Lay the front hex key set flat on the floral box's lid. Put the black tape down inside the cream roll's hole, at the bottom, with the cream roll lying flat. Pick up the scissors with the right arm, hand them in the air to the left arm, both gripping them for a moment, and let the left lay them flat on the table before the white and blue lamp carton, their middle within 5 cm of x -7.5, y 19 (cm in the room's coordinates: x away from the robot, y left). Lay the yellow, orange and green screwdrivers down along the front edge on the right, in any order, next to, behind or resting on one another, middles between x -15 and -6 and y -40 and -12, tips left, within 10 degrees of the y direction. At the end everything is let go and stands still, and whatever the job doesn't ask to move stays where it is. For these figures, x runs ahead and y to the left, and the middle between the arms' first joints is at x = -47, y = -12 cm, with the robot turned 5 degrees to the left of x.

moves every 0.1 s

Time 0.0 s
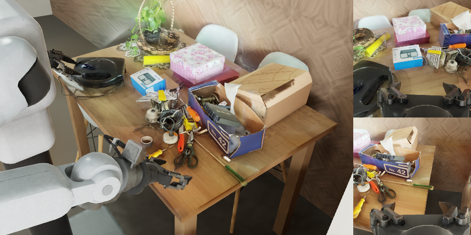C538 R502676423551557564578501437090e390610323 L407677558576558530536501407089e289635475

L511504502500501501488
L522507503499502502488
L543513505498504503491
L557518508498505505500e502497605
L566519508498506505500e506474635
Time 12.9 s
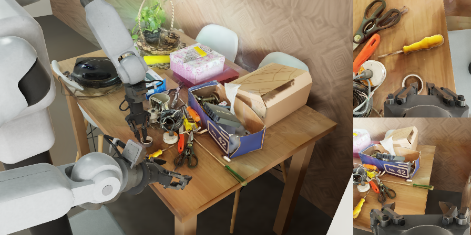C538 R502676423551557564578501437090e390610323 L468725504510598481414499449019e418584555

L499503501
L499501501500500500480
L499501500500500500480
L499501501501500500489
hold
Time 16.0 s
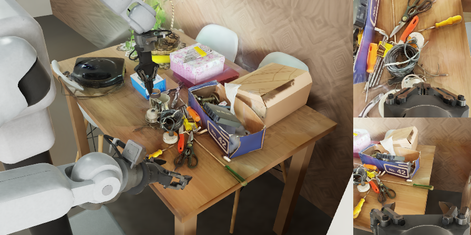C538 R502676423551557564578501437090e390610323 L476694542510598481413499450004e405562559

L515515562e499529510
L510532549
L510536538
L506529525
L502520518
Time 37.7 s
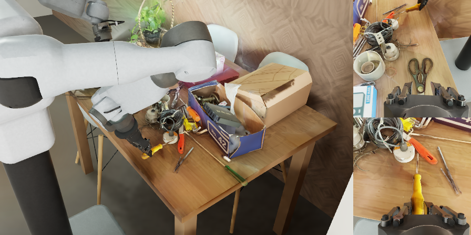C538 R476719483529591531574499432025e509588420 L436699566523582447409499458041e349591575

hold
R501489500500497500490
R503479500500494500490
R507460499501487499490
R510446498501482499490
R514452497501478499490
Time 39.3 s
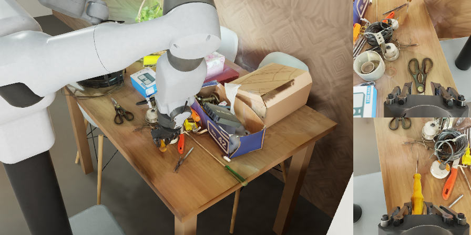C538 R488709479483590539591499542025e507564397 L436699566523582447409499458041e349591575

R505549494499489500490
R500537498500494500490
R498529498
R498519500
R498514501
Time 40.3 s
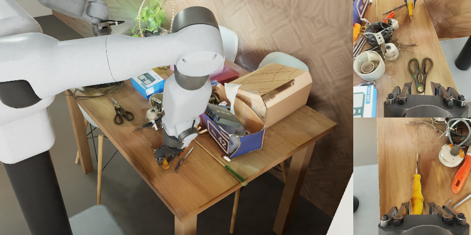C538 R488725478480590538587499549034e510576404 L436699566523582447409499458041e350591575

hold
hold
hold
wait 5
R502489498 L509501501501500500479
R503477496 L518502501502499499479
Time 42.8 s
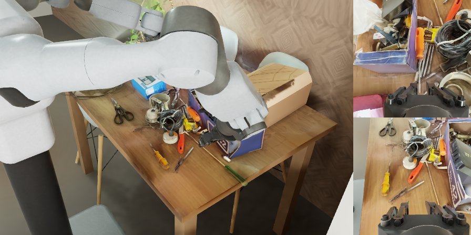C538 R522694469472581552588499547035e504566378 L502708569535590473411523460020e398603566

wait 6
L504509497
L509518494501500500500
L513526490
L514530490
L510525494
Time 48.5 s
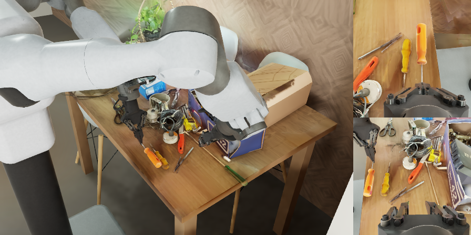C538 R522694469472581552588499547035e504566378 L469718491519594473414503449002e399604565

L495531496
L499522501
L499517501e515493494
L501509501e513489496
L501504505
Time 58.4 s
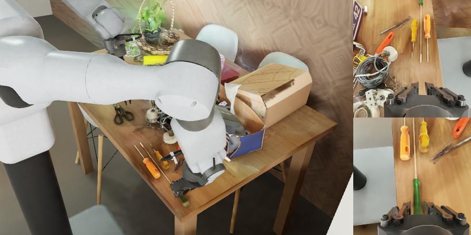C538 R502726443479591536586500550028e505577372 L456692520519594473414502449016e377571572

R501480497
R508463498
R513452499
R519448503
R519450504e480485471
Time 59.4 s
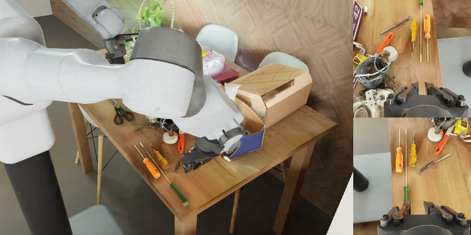C538 R510698443479591537586500551028e495565356 L456692520519594473414502449016e377571572

hold
hold
hold
hold
hold
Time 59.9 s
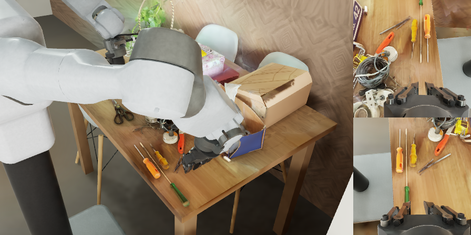C538 R510698443479591537586500550028e494565356 L456692520519594473414502449016e377571572

hold
hold
hold
hold
hold
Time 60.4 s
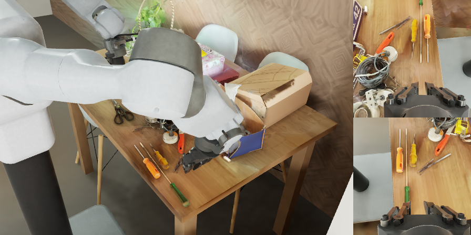C538 R510698443479591537586500550028e494565356 L456692520519594473414502449016e377571572

hold
hold
hold
hold
hold
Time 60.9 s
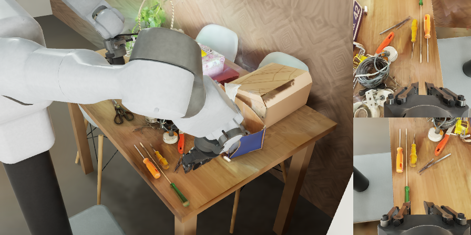C538 R510698443479591536586500550028e494565356 L456692520519594473414502449016e377571572

done
